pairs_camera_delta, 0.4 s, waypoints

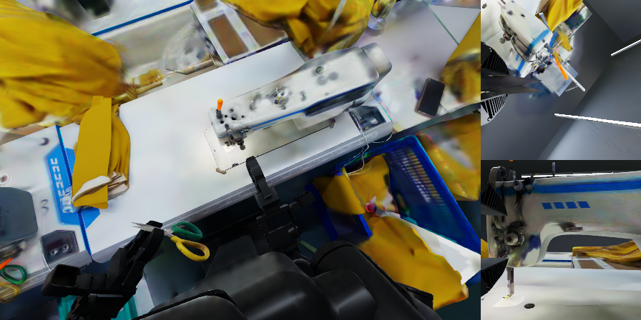R 30 4 586, -40 -90 19, 0 21 98, 50. L -191 159 434, 62 -78 -7, 44 43 -79, 20. Camera 699, 0 -21 -98

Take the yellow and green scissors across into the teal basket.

R: position x=+0 y=+0 z=+0 rotation rx=+0.2 ry=+0.5 rz=-0.5 grip=+1 | L: position x=-134 y=+131 z=+147 rotation rx=-23.1 ry=-18.3 rz=+2.2 grip=-20
